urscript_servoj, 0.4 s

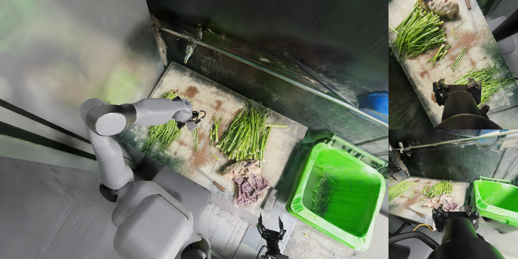R joints -131 52 109 123 49 -33 -53, 299 -435 208, 75 33 -58, 41 -91 0, 88. L joints 94 71 -48 -109 -63 10 39, 451 180 142, 13 -2 -99, -95 30 -13, 88. Camera 203 -40 1308, 19 14 -97, 60 -80 0
servoj([-2.2908, 0.9088, 1.9090, 2.1510, 0.8612, -0.5806, -0.9257]) # right
rq_move(0) # right
servoj([1.6398, 1.2367, -0.8361, -1.9011, -1.1030, 0.1726, 0.6734]) # left
rq_move(0) # left

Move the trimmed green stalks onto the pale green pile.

servoj([1.8665, 1.2702, -1.0051, -1.8535, -0.7962, 0.0567, 0.7341]) # left
